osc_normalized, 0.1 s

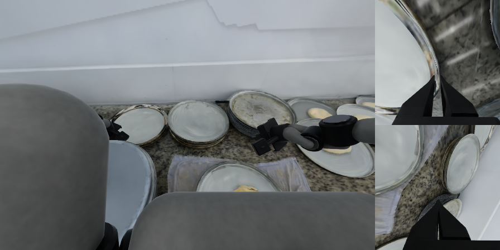R 420 -207 168, 49 36 -79, 63 47 61, 0. L 499 429 33, 1 0 -100, -90 45 -1, 12. Base. Camera 63 60 609, 70 0 -72, 0 -100 -1

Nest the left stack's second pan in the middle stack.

[0.000, 0.000, 0.000, 0.000, 0.000, 0.000, 1.00, -0.006, -0.001, -0.003, -0.001, 0.008, 0.001, 0.90, 0.000, 0.000, 0.000]
